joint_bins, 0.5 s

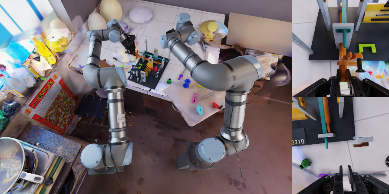R joints -73 -123 -74 -73 90 -40, 715 -231 153, 1 -1 -100, 84 -55 1, 15. L joints -87 -157 -28 -98 63 123, 835 92 50, -19 -46 -87, -89 46 -5, 18. Camera -122 18 1068, 47 0 -89, -4 -100 -2

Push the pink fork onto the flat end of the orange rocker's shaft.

128 128 128 128 128 128 46 128 128 128 128 128 128 0
